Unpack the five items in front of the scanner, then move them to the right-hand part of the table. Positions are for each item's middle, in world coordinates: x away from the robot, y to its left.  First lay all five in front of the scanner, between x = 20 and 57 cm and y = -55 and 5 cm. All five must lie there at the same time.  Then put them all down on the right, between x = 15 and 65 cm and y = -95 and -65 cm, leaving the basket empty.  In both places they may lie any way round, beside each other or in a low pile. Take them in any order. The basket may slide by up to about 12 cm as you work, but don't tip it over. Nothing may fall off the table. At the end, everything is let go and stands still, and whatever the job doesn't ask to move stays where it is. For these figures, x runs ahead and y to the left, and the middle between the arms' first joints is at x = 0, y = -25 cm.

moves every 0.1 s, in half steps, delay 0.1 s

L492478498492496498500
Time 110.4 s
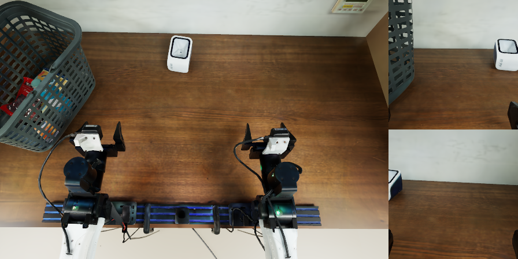C568 R554665321499508600600497501096 L433668323499513599600500501096

L482456497484492499500
L470410500478486497500
L460370504480480495500
L454358510476478495500
L451362517476478493500
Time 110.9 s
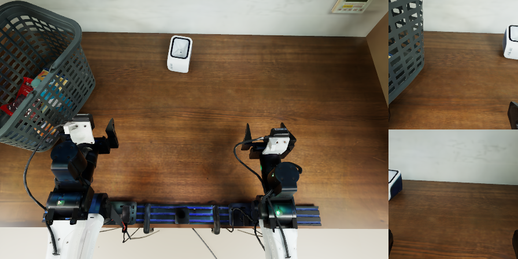C568 R554665321499508600600497501096 L428657322491538592600501509096

L445366525476476493500
L443370529476476493500
L438380535478476493500
L430386542480474493500
L426408542482476493500
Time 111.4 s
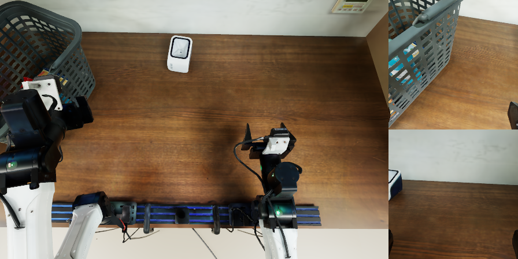C568 R554665321499508600600497501096 L416636328478562576596502527096

L426426542486478493500
L432446536488482493500
L432450536492484494500
L428458536492484494500
L424468536490484495500
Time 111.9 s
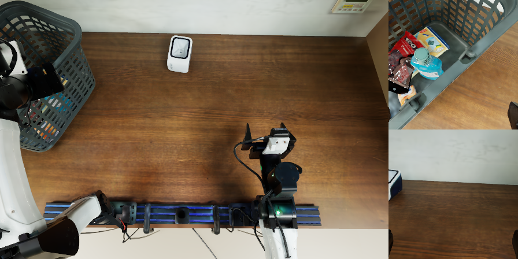C568 R554665321499508600600497501096 L400628336472575560591501541096

L422476534490484495500
L420482532490486495500
L423484528492486494500
L445484521498492498500
L455486514500494498500
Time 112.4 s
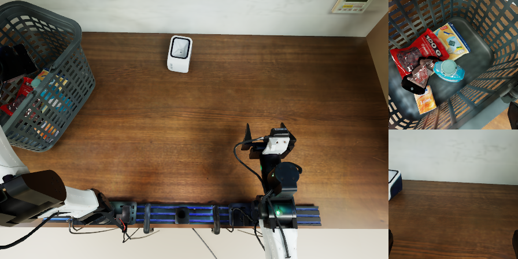C568 R554665321499508600600497501096 L386628342470582548586501551096

L458484510500496500500
L457486512500494500500
L462492510
L468492508500496500500
L474490505
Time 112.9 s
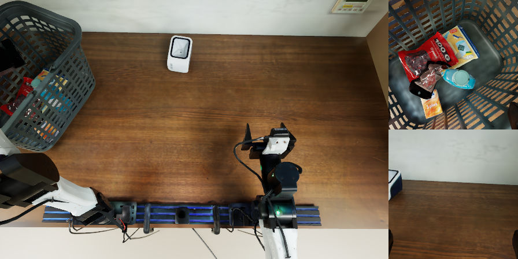C568 R554665321499508600600497501096 L379629344470584545584501555096

L474488507502498500500
L476490505
L474490505500498500500
L478492505
L482490505
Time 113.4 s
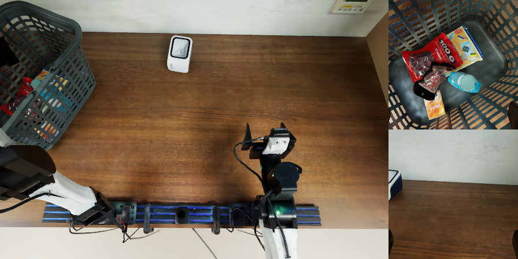C568 R554665321499508600600497501096 L375629346470586542583501556096

L488488501
L490486501
L492486500
L492488500
L492490500
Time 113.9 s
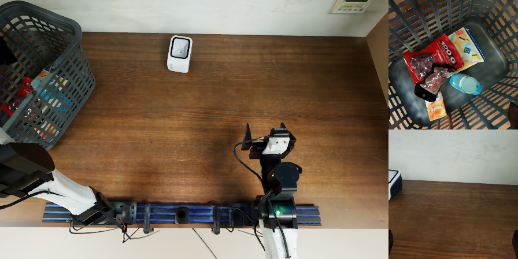C568 R554665321499508600600497501096 L374629346470585542582501557096

L494492500
L496496500
hold
hold
hold
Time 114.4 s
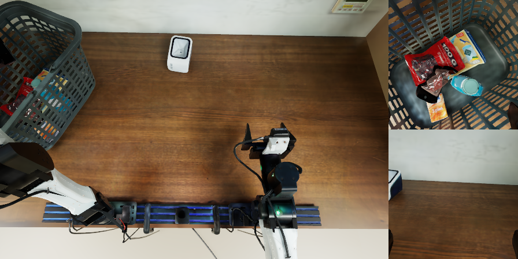C568 R554665321499508600600497501096 L373628346470585543583501556096

hold
L498502502500508500460
L496506502498516500460
L496512504496530500481
L496516506494542500500
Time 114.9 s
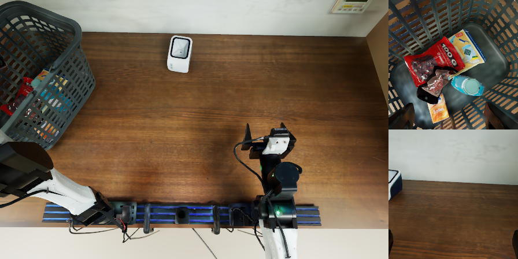C568 R554665321499508600600497501096 L372629346471585544585501553057

L498520508494550500500
L500520508496554500500
L504522508498556500500
L506520508500558502500
L506522508500558502500
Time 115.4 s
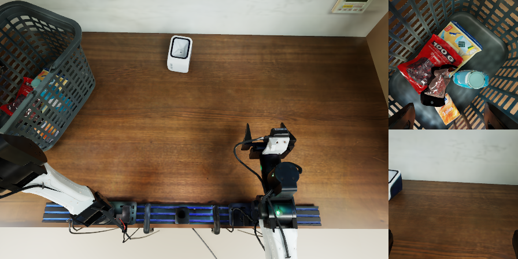C568 R554665321499508600600497501096 L370634345487587547597502524057

L506522508502560502500
L506526508502558502500
L506528506504558502500
L508528506506558502500
L508528506506558502500
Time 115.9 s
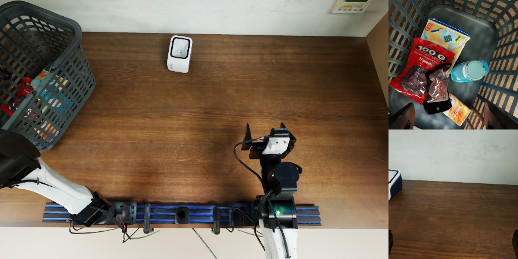C568 R554665321499508600600497501096 L369639345502588547600501494057

L510532505508558500500
L510534507508558500500
L517540509508558500500
L519542511510556499500
L519530509510542499500
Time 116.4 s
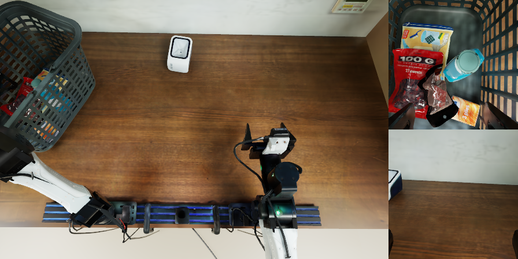C568 R554665321499508600600497501096 L370648346519587546591502458057

L522528509506532496500
L524532509502526494500
L526538509500522492500
L526540509497518490500
L528534509497516490500
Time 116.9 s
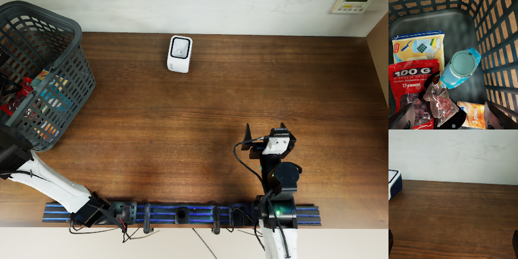C568 R554665321499508600600497501096 L371651346525586544584504445057

L528532509497514490500
L531532510497514490500
L533532510497514490500
L531530512497512490500
L527524511497510490500
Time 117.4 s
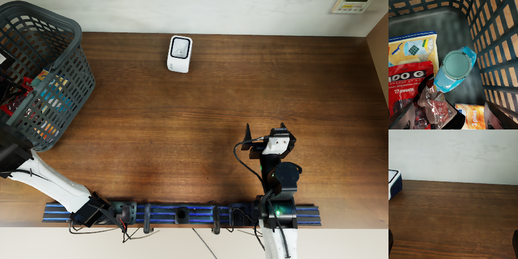C568 R554665321499508600600497501096 L372654346529586542580502440057

L522520509500508492500
L521516509500506492500
L522514507500506492500
L520514507500504492500
L518512507498504494500
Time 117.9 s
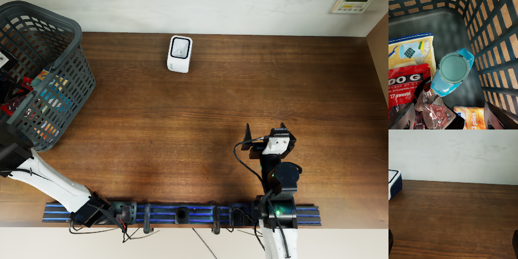C568 R554665321499508600600497501096 L374656347532585541579500439057

L510506505
L506502502
L500502500
hold
hold
hold
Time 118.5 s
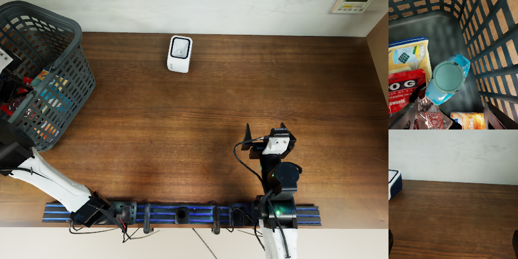C568 R554665321499508600600497501096 L375657348534585541578499438057

hold
hold
L507514510
L513528517
L521536519
L519518509
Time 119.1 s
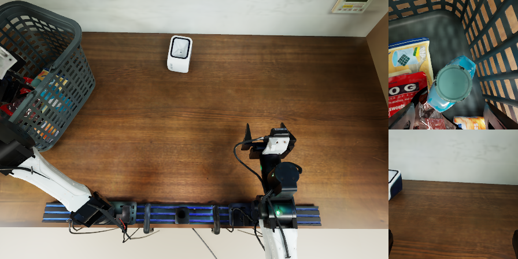C568 R554665321499508600600497501096 L376661350534585541577499437057

L514508505
L510506503
L512506503
L512500503
L510496503
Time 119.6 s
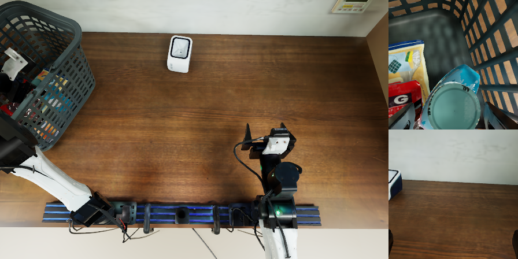C568 R554665321499508600600497501096 L378667353535585539577497436057

L510494503
L510494503
L508492502
L506488498
L504484496
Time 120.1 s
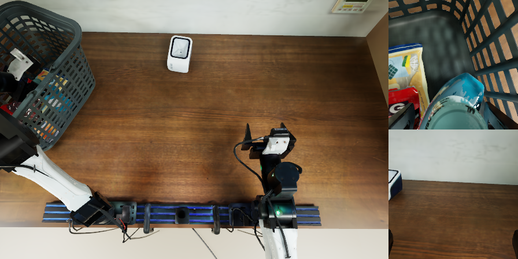C568 R554665321499508600600497501096 L379670354536585539577497437057

L504482496
L504482496502498504500
L502482496502498504500
L502480496502498506500
L500482496504498506500
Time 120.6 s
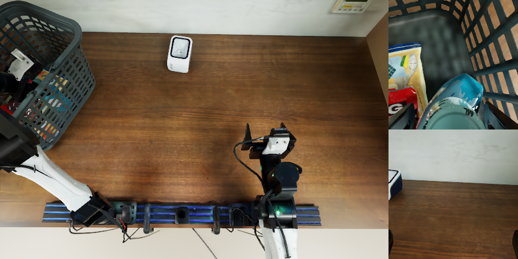C568 R554665321499508600600497501096 L380670354535585539578497437057

L500488498
hold
L500504500
L498506500
L500504500
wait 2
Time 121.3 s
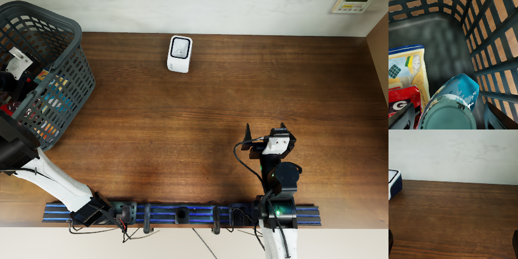C568 R554665321499508600600497501096 L380667354533585541578500438057

hold
hold
L500502500498500498460
L500502500498500498460
L498502500500500500465
L498502502500500500467
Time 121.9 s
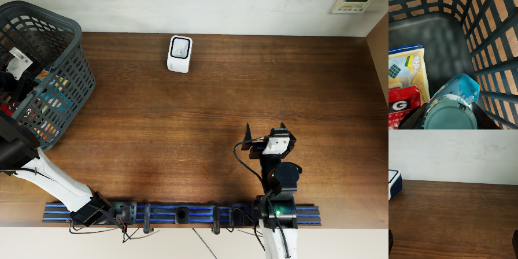C568 R554665321499508600600497501096 L380667354533585541578500438034

L500502500500500498467
L500502500500500498467
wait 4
L498482504504498496490
L500462506506498494490
L499444516519494485490
L495428528535488476490
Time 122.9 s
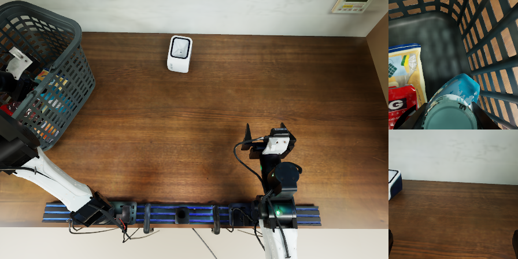C568 R554665321499508600600497501096 L380667353535585540578497438034

L492408532546484470490
L488388531550480467490
L487354527555478473490
L489322523557478477490
L499342514545486486490
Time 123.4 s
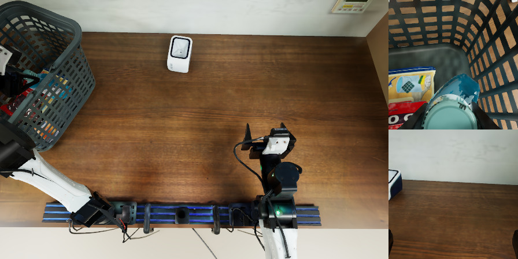C568 R554665321499508600600497501096 L377657358542569559585494447034

L508320504546486494490
L514356499536492498490
L512336493536488500490
L517316489536486506490
L517342485532488506490
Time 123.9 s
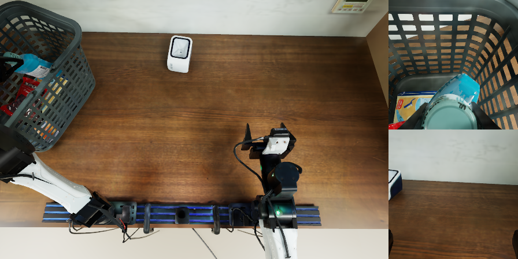C568 R554665321499508600600497501096 L375637361537557573590499456034

L531328478532488508490
L545322476531486512490
L541354478525490511490
L555346471523488515490
L581348472521488517490
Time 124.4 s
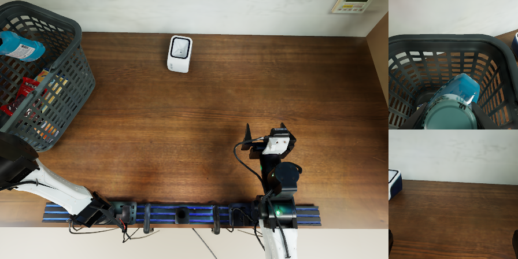C568 R554665321499508600600497501096 L378617359527551581593507465034

L571378476519492515490
L585372469519490517490
L587388469517492517490
L595402471513492517490
L598412469513494515490
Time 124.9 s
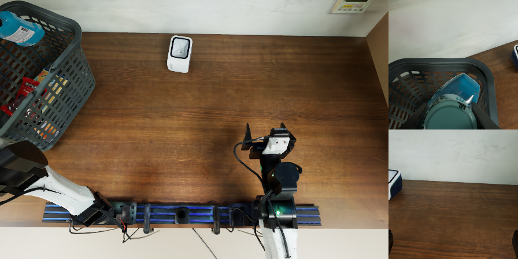C568 R554665321499508600600497501096 L391601357520550584594515469034

L571424470513494513490
L569440470511494513490
L575454472507496516490
L591462471505498516490
L569466472507498512490
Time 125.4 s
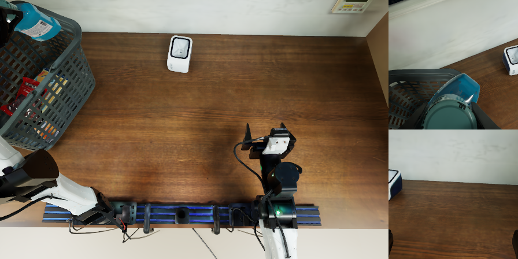C568 R554665321499508600600497501096 L408595356518551584592521468034

L561478473505498510490
L563492477501498512490
L575498480499502512490
L557488481505500510490
L551490479505498510490
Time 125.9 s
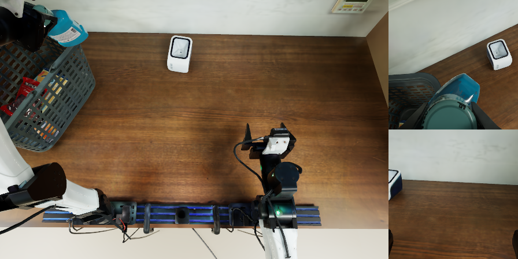C568 R554665321499508600600497501096 L425598354520557580589523461034

L555494481503500510490
L569500482502504508490
L551494485504500506490
L547496487504498506490
L550496491504500506490
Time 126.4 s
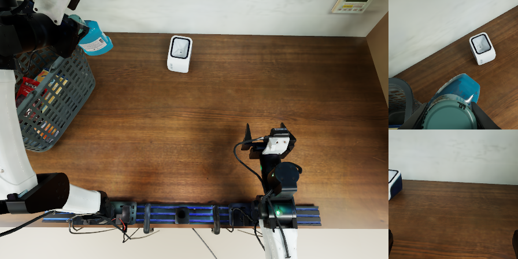C568 R554665321499508600600497501096 L439603353523563574586523454034

L562504495502502504490
L544496494504500502490
L544500502502498502490
L546508508500498502490
L561520515496500502490
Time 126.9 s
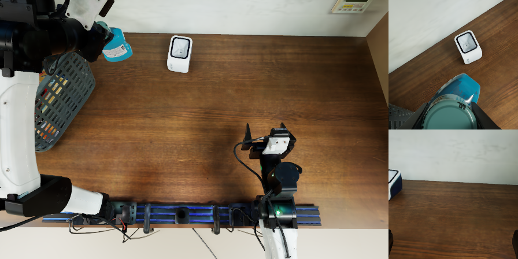C568 R554665321499508600600497501096 L454608353527567570582522447034

L545520518
L543524522496498500490
L547524522498498500490
L559528523496500500490
L547522518
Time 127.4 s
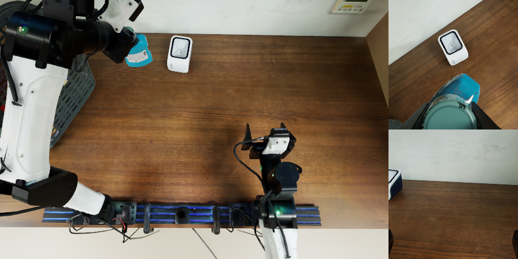C568 R554665321499508600600497501096 L467615355530571563579518442034

L545524518498496500490
L549522519500496500490
L561530521498498500490
L547526518
L545528518496496500490
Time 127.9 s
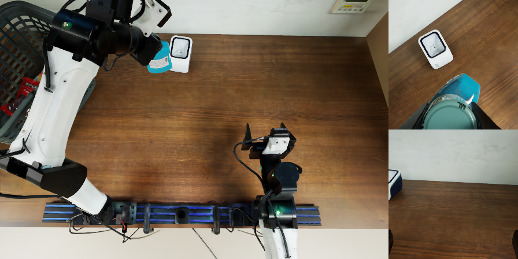C568 R554665321499508600600497501096 L478623358532575558577514438034

L547526518498496500490
L559530521498496500490
L549516519
L549514517504496498490
L551506519506494496490
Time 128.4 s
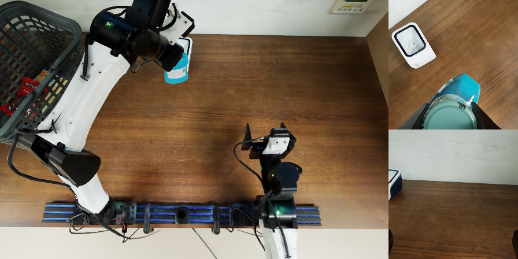C568 R554665321499508600600497501096 L490634359532581550576510436034

L559514519506496496490
L547512518504496498490
L549512517506494498490
L551512517506494498490
L563514519506494496490
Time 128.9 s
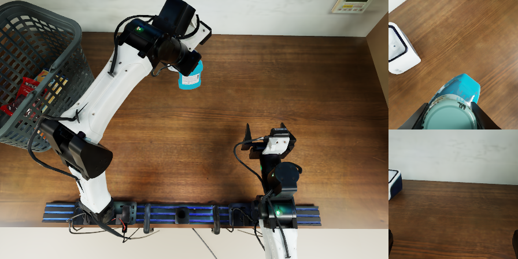C568 R554665321499508600600497501096 L501643360532583546575507434034

L549506517506494496490
L547508520506494496490
L549506519508492494490
L561512521510492493490
L549506515508494494490
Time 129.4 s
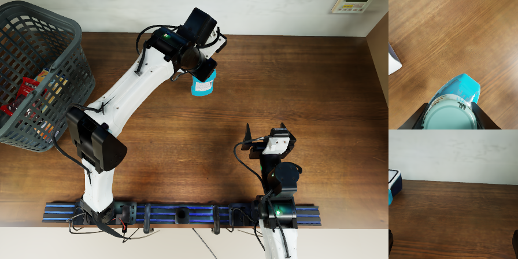C568 R554665321499508600600497501096 L512654361532585542575504434034

L545514516506494496490
L545518520506492496490
L551522521506492494490
L543516516506494496490
L533512514508494496490
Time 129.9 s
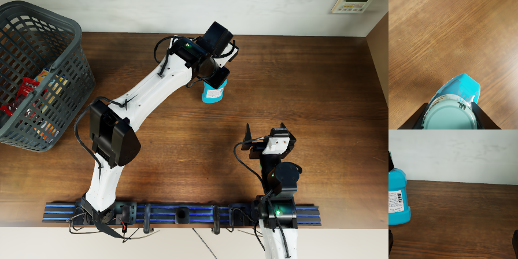C568 R554665321499508600600497501096 L522666361531587538576501435034

L527502519510494495490
L521500519510494495490
L515510513506494500490
L513510515506494500490
L511506513506494500490
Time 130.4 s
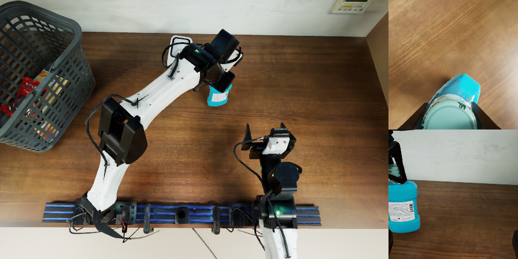C568 R554665321499508600600497501096 L526672362532587537576500435034

L511500513508494498490
L511498511508496498490
L509502510506496500490
L506510508504496502490
L506510508504496502490
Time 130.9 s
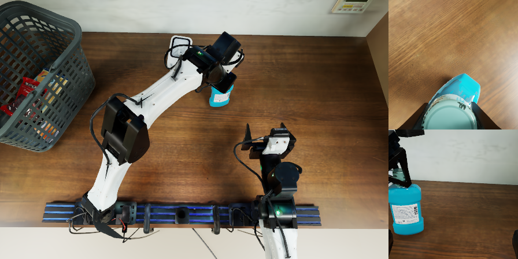C568 R554665321499508600600497501096 L528674363533587537577499436034

L504500508506496502490
L504500506506496502490
L504500508506496502490
L502500508506496502490
L502500508506496500490
L500500506
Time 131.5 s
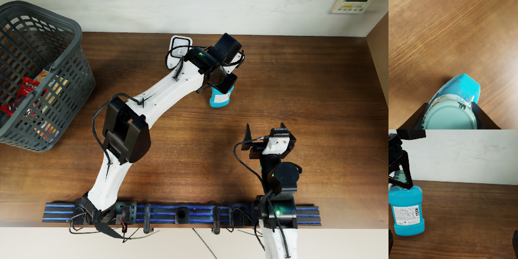C568 R554665321499508600600497501096 L528675363532586539577499437034

L498500502
L496500500
L496500500
L494500502
L494500500
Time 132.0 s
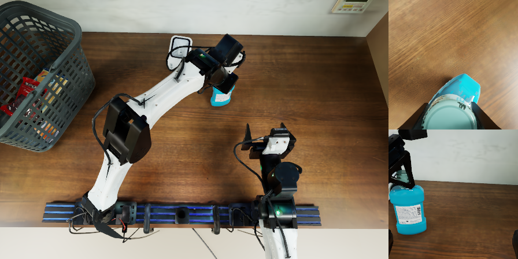C568 R554665321499508600600497501096 L529675364532586540578500438034

L494500500
L496500500
L496500500
L496500500
L496500498
L496500498
hold
L498500500500500502523
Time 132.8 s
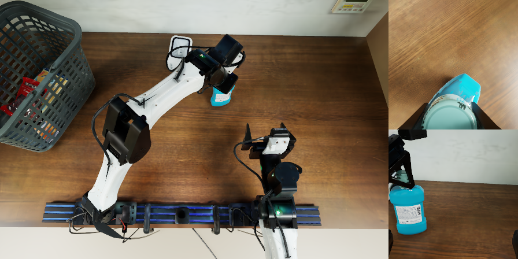C568 R554665321499508600600497501096 L529675364532586540578500438034

L498500500500500502523
L498500500500500502520
hold
L504498498
L504498498
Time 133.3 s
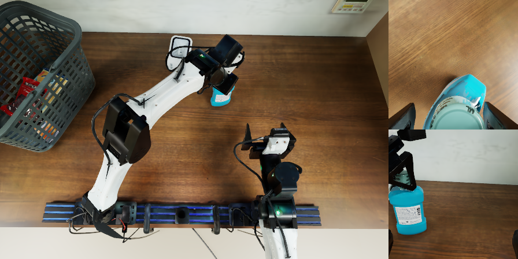C568 R554665321499508600600497501096 L528675364530586541579502438056

L504498500
L504498500
L504496500
L504496500
L504496502
L504496502
L504496502
L504496502
L504496502
L504496502
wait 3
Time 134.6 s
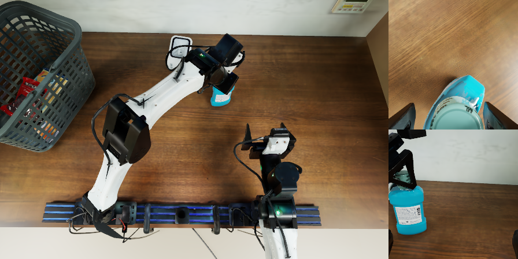C568 R554665321499508600600497501096 L528674364531586541579502438056

L500504500
L500504500
L500504500
L500504500
L500504500
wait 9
L489476489500500500524
L481452477500500500524
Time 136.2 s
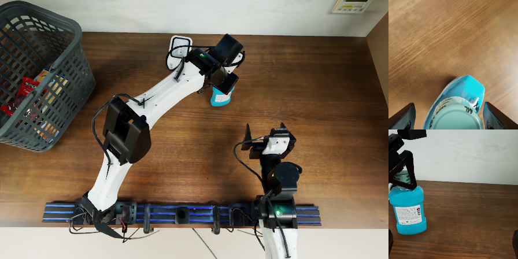C568 R554665321499508600600497501096 L528675364531586541578502438062

L458416466500498500512
L440374463506496498500
L417344478512494495500
L435368491516494491500
L418386508514492495500
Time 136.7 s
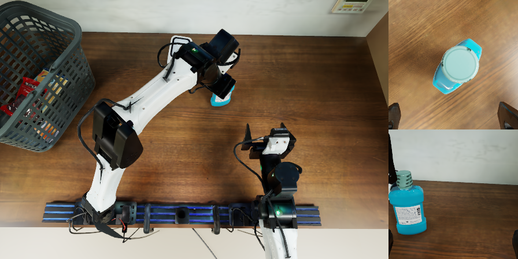C568 R554665321499508600600497501096 L518661356527589538579503438080

L410416511508490502500
L403422513508490504500
L407412515512490499500
L430418510514492497500
L430418510516492497500
